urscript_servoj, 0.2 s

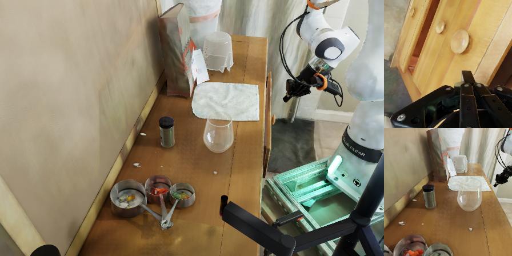R joints -5 28 -16 -138 82 142 -83, 439 -96 -96, 27 45 -85, 13 86 50, 0. Camera -415 715 680, 70 -32 -64, -41 -91 0
servoj([-0.0793, 0.4898, -0.2752, -2.4070, 1.4282, 2.4830, -1.4412])
rq_move(255)

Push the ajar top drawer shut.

servoj([-0.1433, 0.6426, -0.2363, -2.2960, 1.5444, 2.4234, -1.5818])
rq_move(254)
